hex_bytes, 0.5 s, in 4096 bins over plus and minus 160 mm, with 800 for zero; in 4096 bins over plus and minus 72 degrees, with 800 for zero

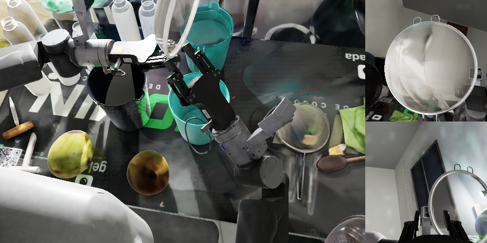R -26 427 313, -55 -60 58, 59 21 78, 41. L -42 511 392, 98 -14 -15, -18 -24 -95, 27. Camera 864, -5 90 42, 100 6 0

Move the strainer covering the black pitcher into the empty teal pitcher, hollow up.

8168079C181781880A6EF800800800800800800FFF
